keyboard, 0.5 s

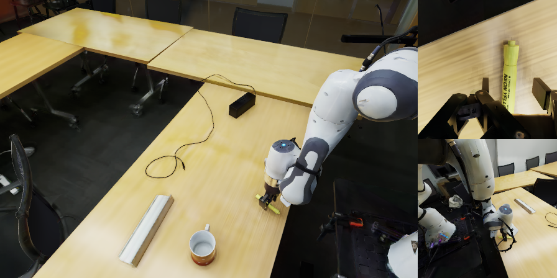R 237 952 578, 1 100 -2, -73 0 -69, 57. Camera 976, -1 70 71, 100 2 0

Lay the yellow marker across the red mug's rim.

> f1 w1 x57
